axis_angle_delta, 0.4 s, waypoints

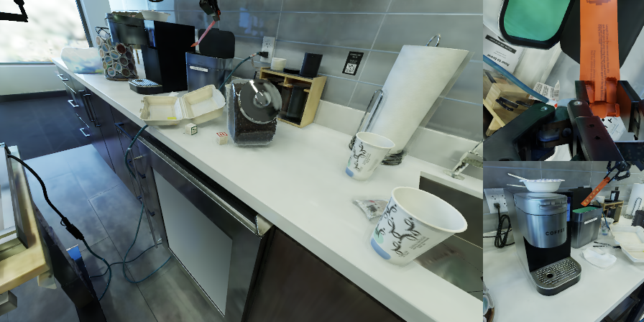R 814 19 369, 69 9 -71, 60 47 64, 27. Camera 202 -706 298, 64 54 -55, 68 -72 9

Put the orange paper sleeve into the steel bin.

position: 6.0 4.9 -10.7; rotation: -0.67 0.06 0.74 21.8; gripper: 0.0
